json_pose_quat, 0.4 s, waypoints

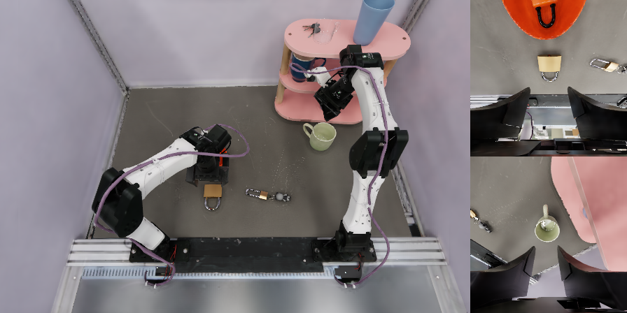R 433 -284 196, 21 28 -94, 77 -64 -2, 50. L 210 137 109, 16 2 -99, -3 -100 -2, 83. Camera -162 18 949, 49 3 -87, 0 -100 -4
{"right": {"position": [0.433, -0.284, 0.196], "rotation": [0.084, -0.891, -0.417, -0.158], "gripper": 0.050}, "left": {"position": [0.210, 0.137, 0.109], "rotation": [0.010, -0.997, 0.017, -0.081], "gripper": 0.083}}

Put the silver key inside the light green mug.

{"done": true}
